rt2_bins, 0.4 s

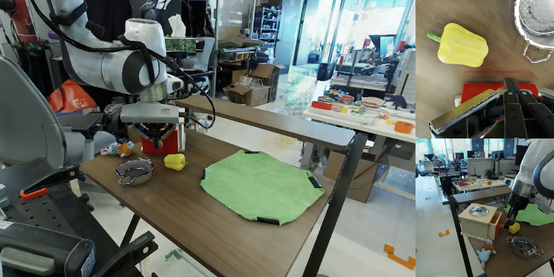R 594 224 64, 16 19 -97, -77 64 0, 0. Camera 244 -343 379, 65 64 -41, 72 -70 3

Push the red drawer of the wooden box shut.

0 135 135 128 128 128 128 255
